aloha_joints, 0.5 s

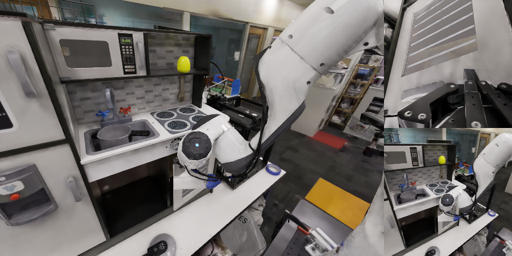R joints 15 14 5 -133 -83 146 125, 565 120 392, 55 -38 -75, 56 83 0, 1. Camera 154 464 859, 66 -58 -48, -64 -77 5
[0.256, 0.247, 0.083, -2.328, -1.446, 2.551, 2.188, 0.01]

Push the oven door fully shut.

[0.271, 0.309, 0.071, -2.262, -1.556, 2.520, 2.257, 0.00]
